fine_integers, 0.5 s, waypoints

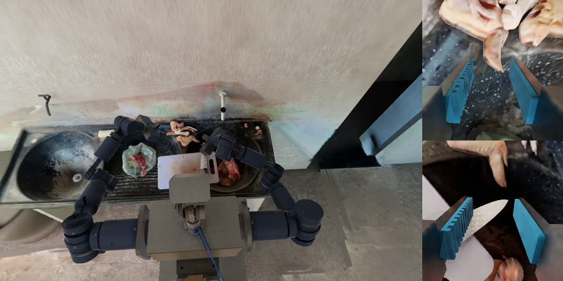R 541 -51 62, 46 36 -81, 77 -62 16, 35. L 635 195 58, 31 -53 -79, -88 -47 -3, 32. Camera -185 -44 1234, 53 -3 -85, -6 -100 0
54112,-5142,6222,-25635,-13119,-9074,3534,63493,19478,5818,23165,-14018,8238,3161

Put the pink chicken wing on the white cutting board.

57103,-4137,4319,-25415,-13671,-9067,3374,63486,19482,5813,23175,-13996,8228,3183
